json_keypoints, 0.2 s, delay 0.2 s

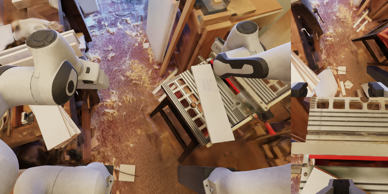R 562 -323 113, 10 -16 -98, -83 -56 1, 0. L 332 303 264, 0 -2 -100, 0 -100 2, 78. Camera 72 62 852, 37 2 -93, 4 -100 0
{"right": {"points": [551.0, -304.3, 230.8, 570.8, -317.7, 112.7, 554.2, -328.8, 112.9]}, "left": {"points": [331.1, 306.0, 383.9, 331.4, 254.3, 265.1, 331.8, 352.3, 262.8]}}

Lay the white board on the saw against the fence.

{"right": {"points": [588.3, -303.4, 202.5, 608.0, -321.5, 85.1, 590.2, -330.7, 85.3]}}
